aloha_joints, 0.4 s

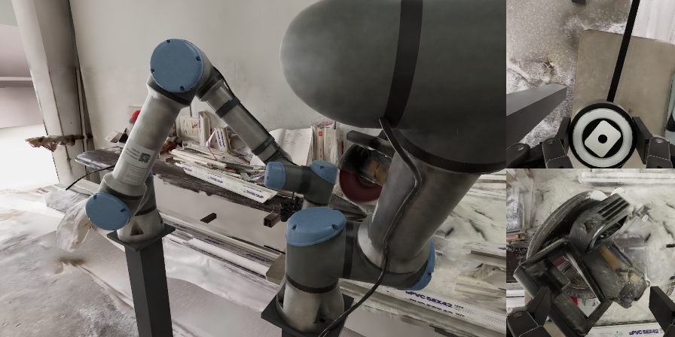R joints -73 -54 -112 -76 82 15, 377 -374 431, 49 0 -87, -2 -100 -2, 88. L joints -146 -120 -107 -52 93 -161, 201 -201 -26, -4 17 -99, 97 23 0, 58. Camera -496 -484 501, 80 53 -29, 55 -84 0
[-2.552, -2.103, -1.873, -0.903, 1.630, -2.808, 0.66, -1.281, -0.943, -1.951, -1.322, 1.435, 0.268, 1.00]

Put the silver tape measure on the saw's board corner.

[-2.552, -2.126, -1.878, -0.877, 1.629, -2.808, 0.21, -1.281, -0.943, -1.951, -1.322, 1.435, 0.268, 1.00]
